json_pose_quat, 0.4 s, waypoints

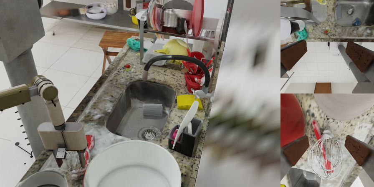R 487 -389 88, 12 -7 -99, -97 -20 -11, 79. L 408 371 360, -1 -1 -100, -2 -100 1, 84. Camera 921 -913 912, -25 74 -62, 95 32 0
{"right": {"position": [0.487, -0.389, 0.088], "rotation": [0.012, -0.770, 0.634, -0.072], "gripper": 0.079}, "left": {"position": [0.408, 0.371, 0.360], "rotation": [0.005, 1.000, -0.012, -0.006], "gripper": 0.084}}

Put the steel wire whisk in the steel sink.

{"right": {"position": [0.488, -0.392, 0.064], "rotation": [0.012, -0.768, 0.636, -0.071], "gripper": 0.080}, "left": {"position": [0.409, 0.371, 0.360]}}
